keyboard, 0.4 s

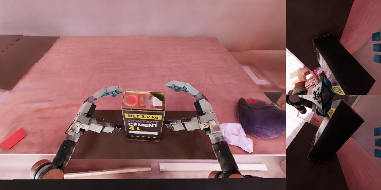R 115 437 309, -83 55 11, -22 -15 -96, 139, tips -101 -35 149, -161 -197 129, -134 -218 126, -104 -236 124. L -107 476 317, 81 58 4, -12 10 99, 140, tips -104 37 147, -154 200 130, -124 217 129, -93 231 129. Base. Head 0 47. Camera 649, 0 73 68, 100 -1 0

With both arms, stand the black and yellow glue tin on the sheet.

R> d11 w1 z3 L> a11 z2
